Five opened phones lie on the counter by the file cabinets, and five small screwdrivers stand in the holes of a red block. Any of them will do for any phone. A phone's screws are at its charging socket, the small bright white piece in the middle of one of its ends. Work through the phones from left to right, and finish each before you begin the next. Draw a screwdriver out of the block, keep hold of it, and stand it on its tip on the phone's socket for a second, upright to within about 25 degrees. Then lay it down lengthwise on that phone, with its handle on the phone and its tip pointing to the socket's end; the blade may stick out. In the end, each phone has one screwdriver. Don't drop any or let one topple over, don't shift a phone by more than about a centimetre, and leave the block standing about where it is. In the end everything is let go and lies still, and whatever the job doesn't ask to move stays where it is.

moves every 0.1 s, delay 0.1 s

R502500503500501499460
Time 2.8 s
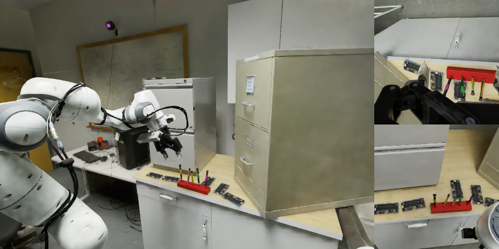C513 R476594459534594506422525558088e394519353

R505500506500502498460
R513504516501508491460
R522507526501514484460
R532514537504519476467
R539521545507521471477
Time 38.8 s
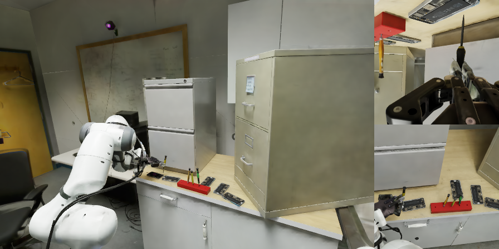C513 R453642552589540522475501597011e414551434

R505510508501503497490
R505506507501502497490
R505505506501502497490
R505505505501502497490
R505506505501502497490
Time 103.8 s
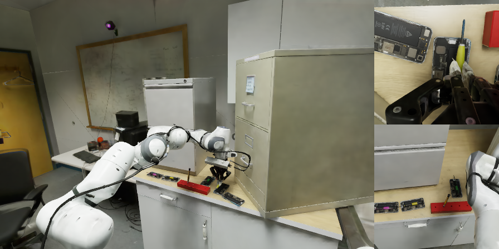C513 R538656504493600496417496556012e452572431

R508494503496502497490
R506496503497501497490
R504497503498501497490
R503498502499501497490
R503496502499501497490
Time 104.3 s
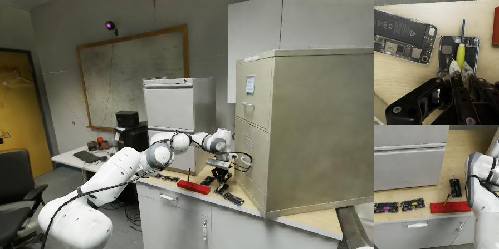C513 R539660504493600493417498556012e456580431

R503494503500501497490
R504493504500501497490
R504492504500501497490
R504493505500501497490
R504494505500501497490
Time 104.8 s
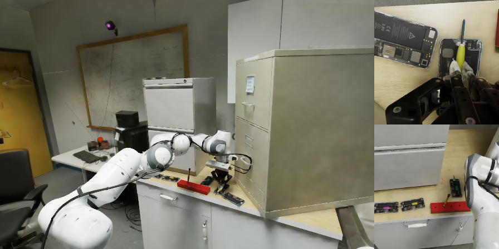C513 R539662503493599492417499556012e456581432

R504494505500501497490e498496501
R504494504500501497490e498496501
R504494504500501497490
R504494504501501497490
R504494504501501497490
R503494504
R501494503
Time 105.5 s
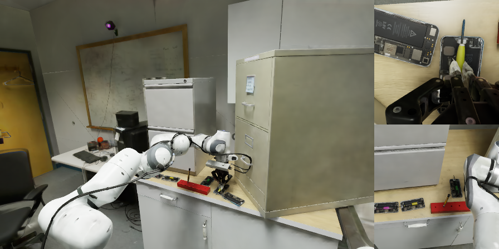C513 R540662504495600492418500557012e456581432

R499494502
R498494501
R498494500
R497495499
R497496499
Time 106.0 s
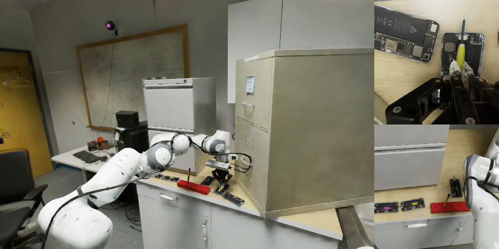C513 R541662504496600493418501557012e456581432

R497497499
R497499498
R497501497
R497501497
R498501498
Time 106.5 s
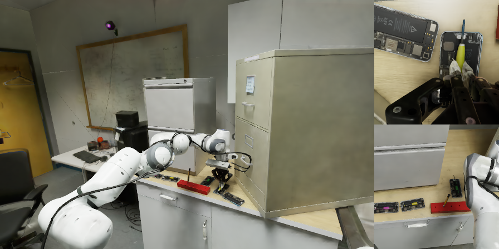C513 R541661505496600493418501557012e456580432

hold
hold
hold
hold
R501500500500499500521
R500500500500499500521
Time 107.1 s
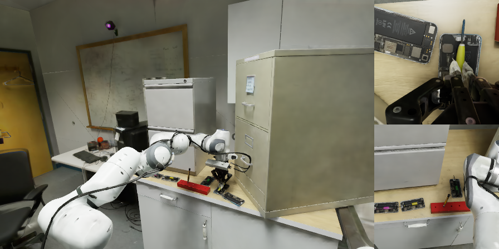C513 R540661504496600493418500557012e455579432

R500500500500499500521
R500500500500499500512
hold
hold
hold
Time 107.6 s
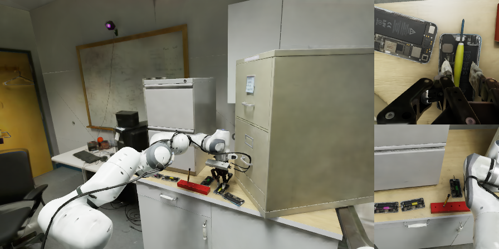C513 R540661504496600493418500557033e455579432

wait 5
R501498499
R501496499
R501487500
R501478500
R498471500501498501500
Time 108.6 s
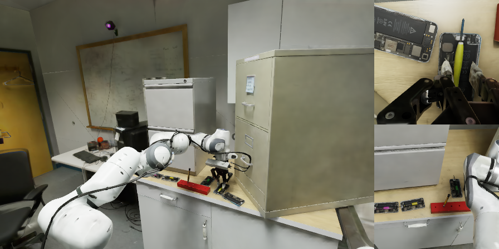C513 R540659504496600493418500557033e455578431

R496467501503496502500
R488473502511489505500
R480481502517484508500
R465490503529479514500
R453494504538477518500
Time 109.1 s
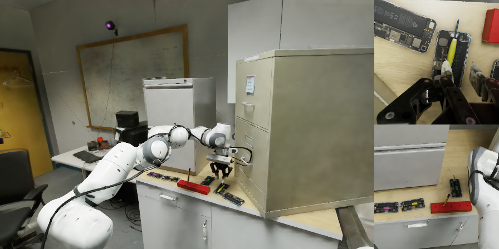C513 R538650505493600502411493545033e453570429

R443493502546481520500
R438492497551486522500
R437490492552493517500e495433442
R439490488552499512500e494439441
R441487486548501500500
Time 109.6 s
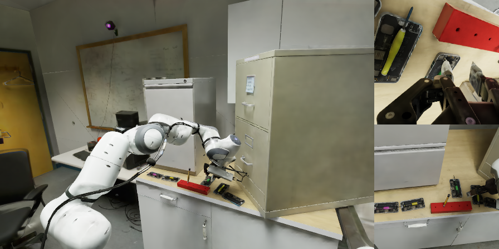C513 R520647509465580549410457506033e450550418

R441486484544502490500
R449487486535501481500
R458485491529501477500
R476485499520501480500
R491486505514502484500
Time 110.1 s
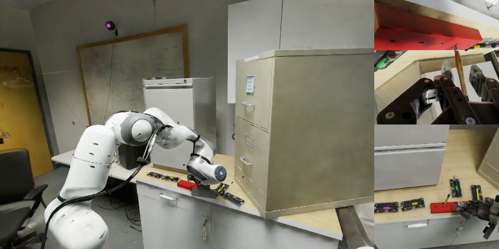C513 R495647508467551580407471480033e444535405

R508489506508504490500
R518491507505506494500
R524492506504507496500
R526492505503507497500
R526491504503507498500
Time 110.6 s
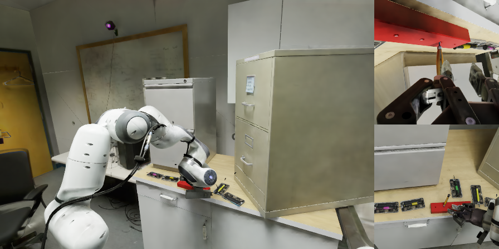C513 R489647509469547582405481475033e441532403

R526491504503507498500
R526491504502507498500
R526491504502507498500
R523492503502505499500
R518493503502503499500
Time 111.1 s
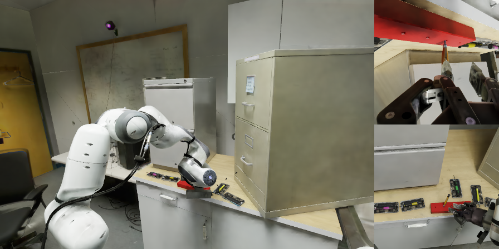C513 R492646509473547584404483479033e441532402

R514496502
R508499501
R503502501
R500503501
R499504501
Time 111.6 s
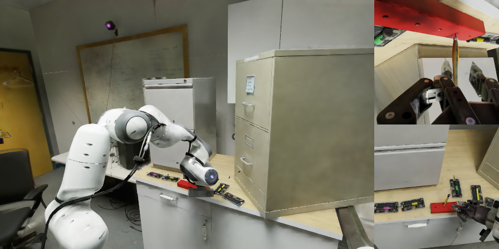C513 R495644509475546585403484481033e441532402

R499503501
R499503502
R499502502
R499501502
hold
hold
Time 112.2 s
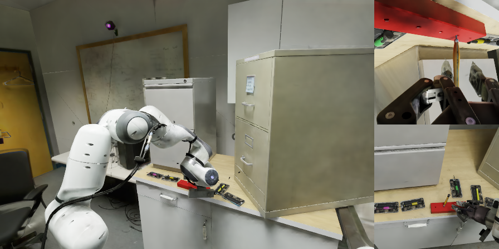C513 R495645510475546585403484481033e441532402

hold
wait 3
R498502503
R497504506
R495508514
R494512521
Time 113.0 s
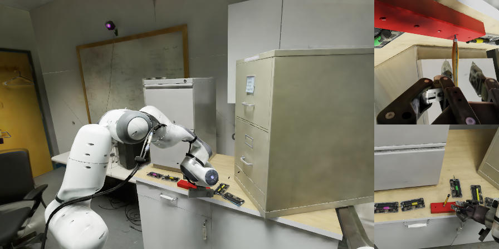C513 R494645511474546585403484480033e442533404

R494514525
R495516526
R499514520
R502511514
R504507508499502499500
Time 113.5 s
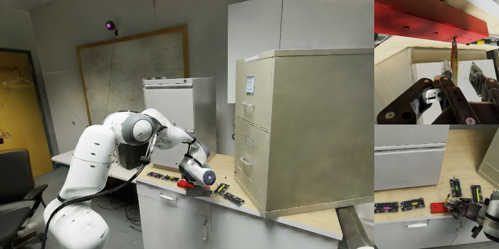C513 R491649518472545585404483478033e442536408

R505504504499503499500
R504503502499503499500
R504502501498502499500
R503502501
R503502501
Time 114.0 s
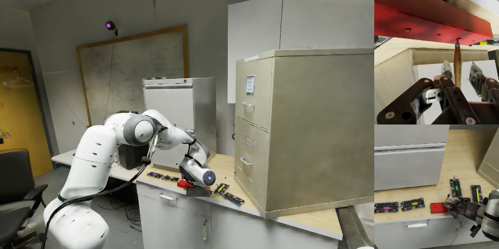C513 R492649519473545585404483479033e443537409

R501502501
hold
hold
hold
hold
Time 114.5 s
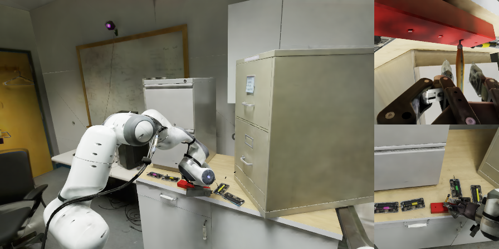C513 R492650520475546585403484480033e443537409

hold
R500499499500500500467
R500499499500500500467
R500499499500500500469
R500499499500500500480
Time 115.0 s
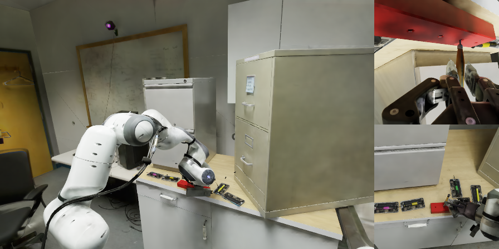C513 R492650520475546585403483480016e443537409

R501500499500500500488
R501500499500500500488
R501500499500500500488
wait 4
R500500499501500498490
R499499499501500496490
R497499498501500490490
R494499498502500484490
R494496497502501484490
R493493495502501486490
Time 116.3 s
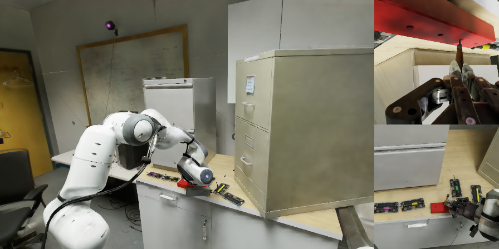C513 R491650520478548585402492479012e441535408

R494485494502501490490
R495476494502501494490
R496469494502500496490
R495466494502500497490
R497471493
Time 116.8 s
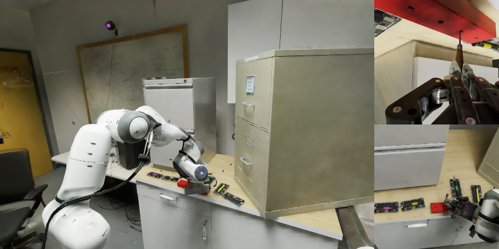C513 R491646520482548586402499480012e438533406

R499477492500501498490
R508484484499502499490
R517490476499503500490
R536492464499506500490
R550491456499508500490
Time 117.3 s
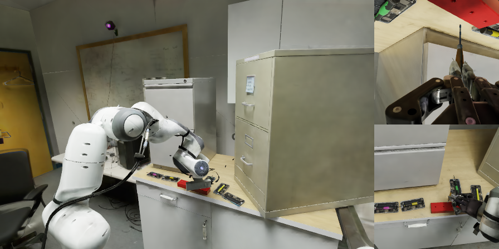C513 R497638518487547587401501485012e437530402

R561490450499509501490
R565489448500510501490
R566489450501510501490
R567491453501509501490
R567495456501509501490
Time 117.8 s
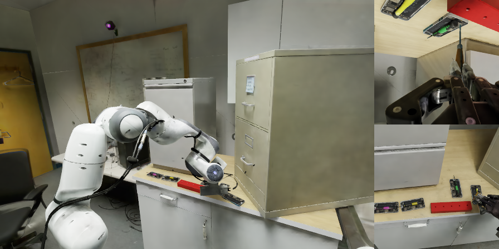C513 R523636499502549587400502502012e441530398

R569499459501509501490
R570506461501509501490
R571510462501508501490
R565516467500507501490
R559519472500506501490
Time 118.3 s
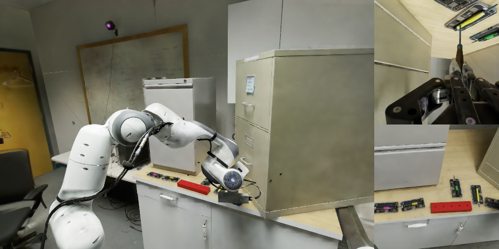C513 R553635478518548586402502520012e448533396

R542525484501504501490
R528529493
R515529502
R508526506
R504518507
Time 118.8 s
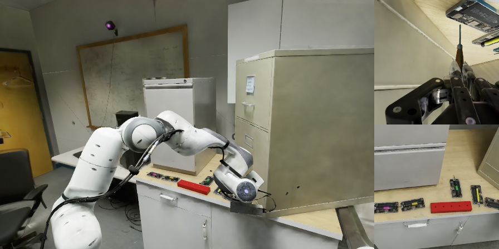C513 R563643472522550584403500525012e456539397

R503510507502498499490
R502504506502498498490
R502500506503498498490e506504497
R501499506503498498490e505503496
R501500505503498498490
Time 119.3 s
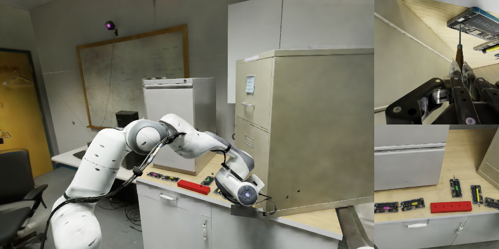C513 R564647472521550584403499525012e458541399

R500501504502498498490
R500501504
R500501504
R500500503
hold
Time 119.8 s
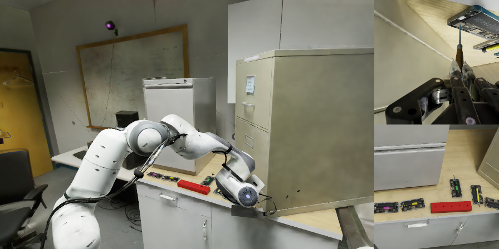C513 R564647473521548585403501523012e459542398

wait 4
R499502500
R499503500
R498506500
R497508499499500501490
R497508499
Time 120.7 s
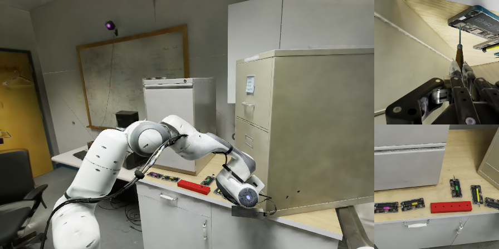C513 R564648474521548585403501523012e459542398

R498508498
R498506499
R498504499
R499502499
R499502499
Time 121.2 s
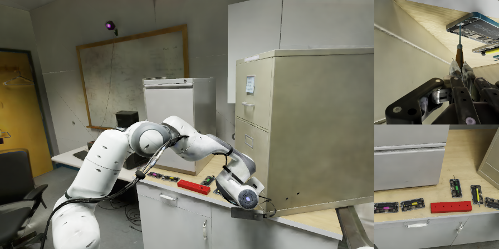C513 R564649473521548585403500523012e459543398

R499502499
R499502499
R499502499
R499502499
R499502499
R499502499
R499502499
R499502499
R499502499
R499502499
R499502499
R499502499
R499502499
R499502499
R499502499
R499502499
R499502499
R499502499
R499502499
R499502499
R499502499
R499502499
R499502499
R499502499
R499502499
R499502499
R499502499
R499499499
R499496499
R501488501501500499490
R503479502501500498490
R503476502
R504474503502500497490
R502475503500500497490
R500477503499499497490
R494480504491496495490
R489483505483493493490
R482484509471489489490
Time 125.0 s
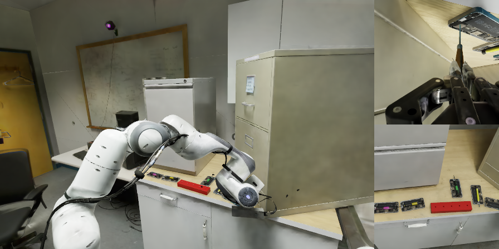C513 R564648473520551584402504521012e458542399

R479484513463486487490
R479484514457485485490
R482484514454484483490
R489488512453484482490
R495491510453484481490
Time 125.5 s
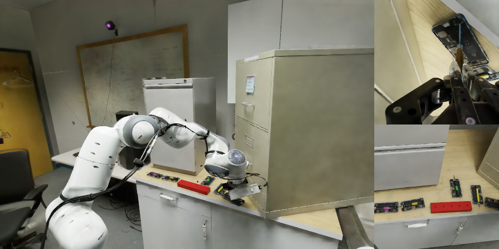C513 R555649476515583553403523490012e448539406

R504494508453484480490
R512498507453484479490
R518500506454485480490
R522500507455486480490e484545552
R525496507463489482490e490543544
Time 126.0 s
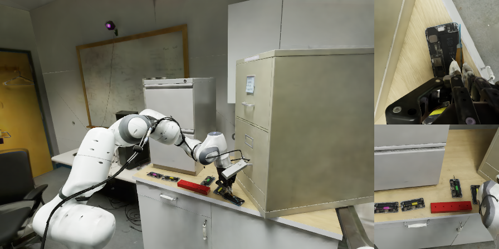C513 R551652477526597503416524451012e438544421

R526492508470491483490
R524487508481495487490
R521483508488498490490
R516483509494501492490
R512485509497502493490
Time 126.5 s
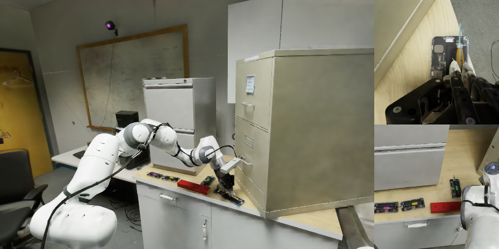C513 R556658476538590477426514434012e436556432

R509489509499502494490
R507492510500502494490
R507491511500502494490
R507490512501502494490
R508489514502502494490
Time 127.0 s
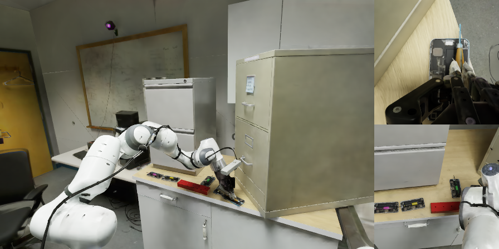C513 R556661475538589475426513434012e436558433

R508488515502502494490
R508489515502502494490
R508490515502502494490
R508490515502501494490
R508491514502501494490
R507491514502501494490
R507491514502501494490
R507491514502501494490
R507491514502501494490
R507491514502501494490
R507491514502501494490
R507491514502501494490
R507491514502501494490
R508489514502501494490
R508487515503501494490
R508486515503501494490
R508485515503501494490
R508485514503501494490
R507485514502502494490
R507485514502502494490
R507485514502502494490
R507485514502501494490
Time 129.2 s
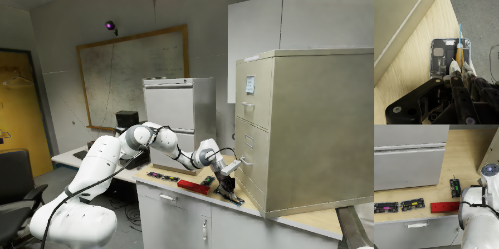C513 R556661476539589475426514434012e436559434

R506486512502501495490
R504489508501501496490
R502492504
R501496501
hold
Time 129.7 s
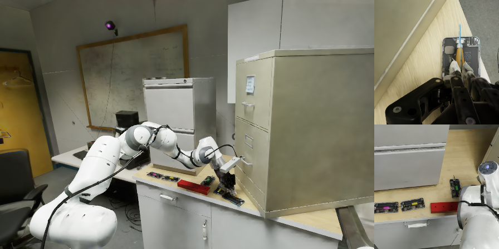C513 R558658479543587476426519435012e436559434

R500500498
R500501498
R499501498
hold
hold
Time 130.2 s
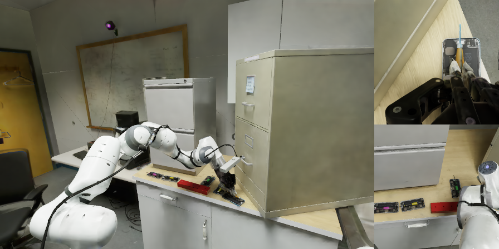C513 R558657479543587476426519436012e436559434

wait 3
R499501499
R499502499
R499504499
R499505499
R499507499
R499507500
R499507500
R499505501
R499504502
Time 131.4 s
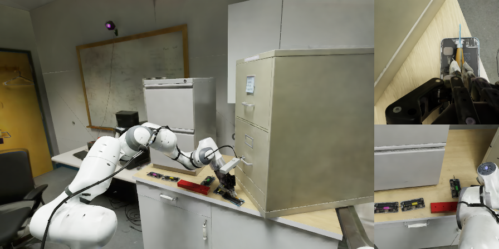C513 R558659479543587475426518435012e436560434

R499503502
R500502502
R499502502
R499502501
R499502501
